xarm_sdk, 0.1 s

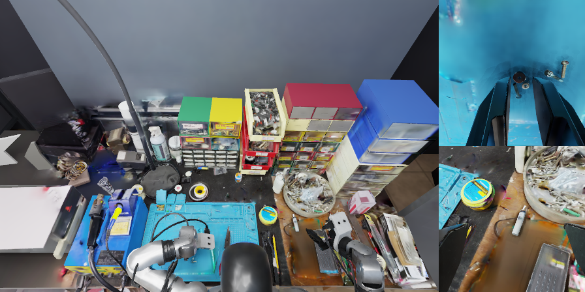R 228 -273 163, 73 35 -58, 38 -92 -7, 82. L 187 172 14, -3 1 -100, -100 -7 2, 18. Camera -74 66 935, 65 0 -76, 1 -100 0
right.set_servo_cartesian([227.6, -273.3, 163.0, -172.8, -53.9, 16.3])
right.set_gripper_position(850)
left.set_servo_cartesian([187.3, 172.1, 14.1, 178.6, 0.5, -85.8])
left.set_gripper_position(189)

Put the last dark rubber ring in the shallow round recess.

right.set_servo_cartesian([227.6, -273.2, 163.0, -172.9, -53.9, 16.4])
left.set_servo_cartesian([188.3, 171.2, 12.0, 178.9, 0.3, -85.8])
left.set_gripper_position(193)
